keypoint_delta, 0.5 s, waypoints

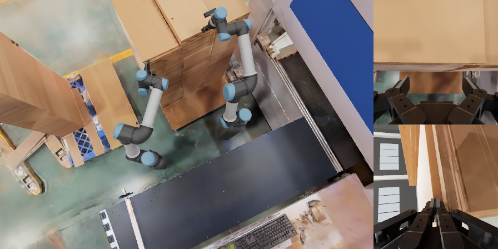R -302 1501 817, 5 26 96, -1 97 -26, 1. L 168 1388 1026, -16 94 30, 88 0 47, 85. Camera 1941, 0 98 20, 100 0 0

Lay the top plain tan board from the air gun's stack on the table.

R468500506506504499506495502 L500500500503499502495499498
